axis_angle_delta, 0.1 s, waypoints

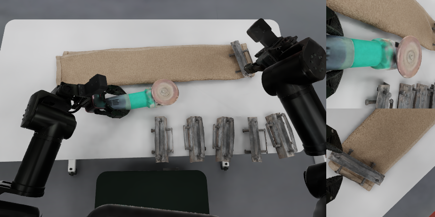R 577 -369 115, 43 3 -90, 66 -69 29, 44. L 446 92 22, 15 -71 -69, -98 -20 0, 59. Camera 152 -2 858, 31 -5 -95, -1 -100 4

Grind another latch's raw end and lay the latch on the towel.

right position: -3.2 -2.2 0.9; rotation: -0.07 0.05 1.00 18.0; gripper: 4.5
left position: -0.1 -0.1 0.0; rotation: 0.32 0.00 -0.95 0.5; gripper: 1.9
